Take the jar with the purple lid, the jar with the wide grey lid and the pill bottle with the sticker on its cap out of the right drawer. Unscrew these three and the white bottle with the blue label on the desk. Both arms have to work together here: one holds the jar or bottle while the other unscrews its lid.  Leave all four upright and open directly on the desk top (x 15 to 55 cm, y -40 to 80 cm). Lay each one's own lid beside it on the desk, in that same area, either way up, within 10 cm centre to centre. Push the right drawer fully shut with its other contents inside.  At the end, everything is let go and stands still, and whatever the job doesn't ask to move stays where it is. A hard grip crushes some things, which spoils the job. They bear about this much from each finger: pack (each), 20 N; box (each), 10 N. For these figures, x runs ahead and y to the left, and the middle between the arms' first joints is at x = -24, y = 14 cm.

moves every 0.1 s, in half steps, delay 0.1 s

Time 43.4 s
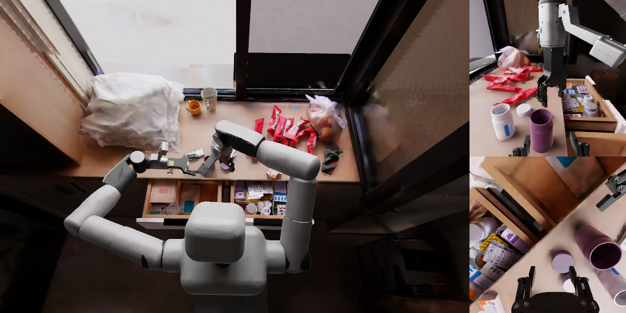C563 R486765374500600499430500572057e549675331 L456763376596526508508500400070e367719299

R502494499 L499488494
L503494497
L501494497
L501494497
L503494497
L502494499
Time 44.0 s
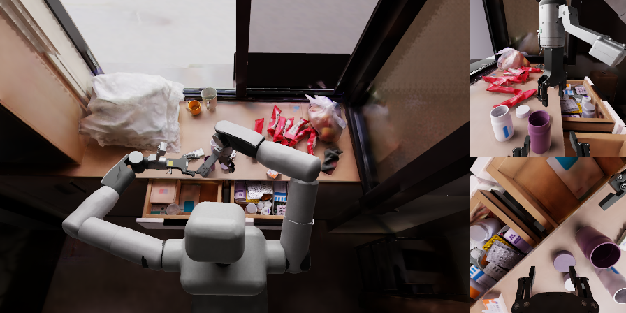C563 R487764374500600500430500572057e548673329 L456761375596526508508500400070e367718298

hold
hold
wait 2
R507504497e504500498
R526516491500496496500e516498497
R553530481501490493500e534498494
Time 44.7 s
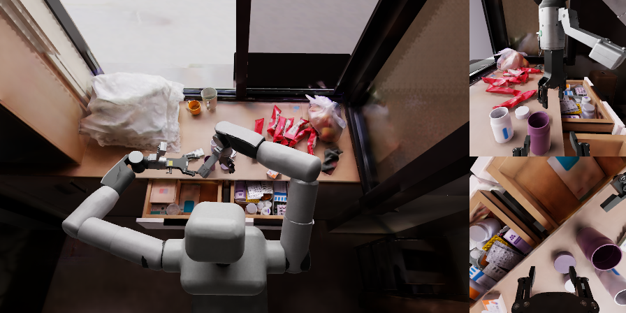C563 R487765373501600500429500571057e550673328 L456761375596526507508500400070e366718297

R572542470503486492500e552496490
R585552454503482492500e565498484
R587556435499478494500e573500481
R584558417497476497500e576502475
R572554405496474502500e577504472
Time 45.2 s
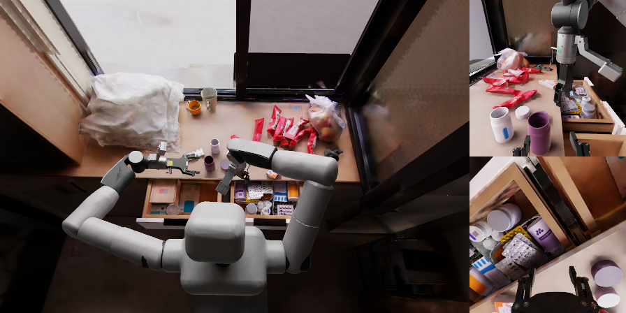C563 R506777362507600503419504558057e562672325 L456761375596526508508500400070e366718297

R559548395495472504500e574508469
R543540394494474507500e566510471
R529532402494478507500e554510474
R516522423496482506500e541510480
R509512452498488505500e527506486
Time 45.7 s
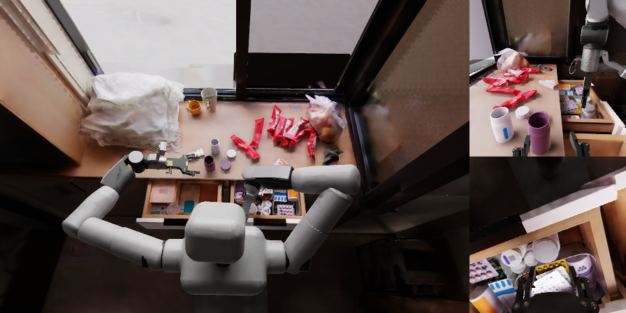C563 R517788338502600501408502538057e577674319 L456761375596526508508500400070e366718297

R503502481e514502492
hold
hold
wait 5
R501512502 L501500488500504500500
R499522503 L501500478500508500500
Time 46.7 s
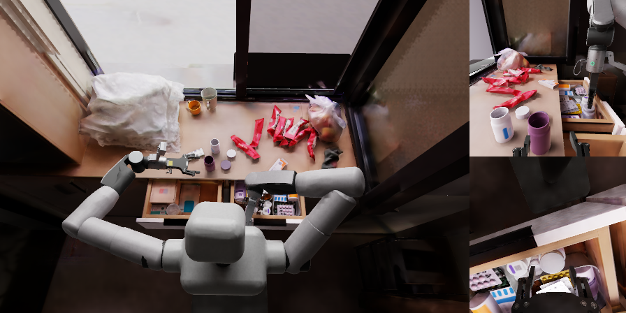C563 R518789334500600500406500535057e580675318 L456761375596526507507500400070e366718297

R502530499e512538523 L501500473500508500500
R502530499e518546525 L500502471501508502500
R497526493 L502504471501508502500
R498520495 L505504472500508500500
R499514498e514530511 L507504471500510500500
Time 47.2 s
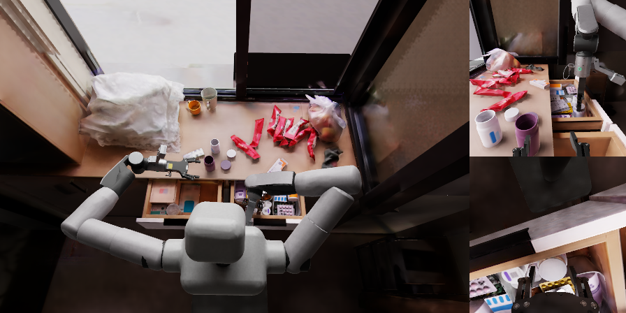C563 R518794334500600501406500535057e582682322 L457760369597526500500500400070e366718296

R502514499e517536510 L509504470500510500500
R497510497496502502460 L510506474500508500500
R498504496498502501460 L512508473500508500500
R499502498498502501460 L515508474500508500500
R499502498498500501460e513520501 L516508473500508500500
